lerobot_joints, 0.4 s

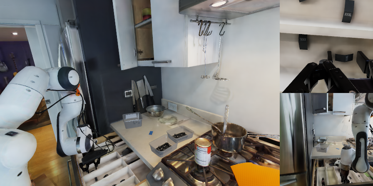R joints 27 46 -2 -137 -22 184 -28, 372 208 -140, 0 0 -100, -97 26 0, 48. Camera 6 -579 580, 75 62 -25, 62 -78 -9
{"j1.pos": 27.0, "j2.pos": 45.7, "j3.pos": -2.4, "j4.pos": -137.0, "j5.pos": -22.3, "j6.pos": 184.0, "j7.pos": -28.4, "grip.pos": 55}

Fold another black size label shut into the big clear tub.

{"j1.pos": 27.0, "j2.pos": 45.8, "j3.pos": -2.2, "j4.pos": -136.9, "j5.pos": -22.4, "j6.pos": 184.0, "j7.pos": -28.3, "grip.pos": 9}
